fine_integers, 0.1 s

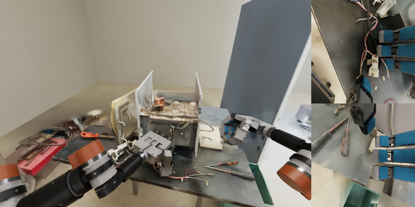R 660 -323 81, -13 32 -94, -95 25 21, 7, tips -98 -72 131, -89 -95 125, -56 -99 109, -31 -114 104. L 569 -29 18, 4 7 -100, 100 -3 4, 33, tips -100 65 136, -100 116 136, -65 118 126, -42 139 125. Base. Camera 117 0 525, 90 1 -43, 1 -100 1
66041,-32282,8076,-18003,24052,5194,697,-9794,-7248,13072,-8861,-9512,12452,-5619,-9873,10850,-3117,-11381,10404,56921,-2946,1826,-22350,-21702,-1240,3320,-9993,6463,13620,-9980,11645,13573,-6497,11763,12573,-4204,13874,12516,0,0,0

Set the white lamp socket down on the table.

67224,-32057,7847,-18538,23665,4844,600,-9826,-7298,13033,-8895,-9564,12495,-5636,-9904,10887,-3095,-11337,10348,56910,-2926,2477,-22351,-21703,-1243,4092,-9990,6468,13616,-9939,11579,13541,-6883,12441,13018,-4190,13848,12499,-1,0,0
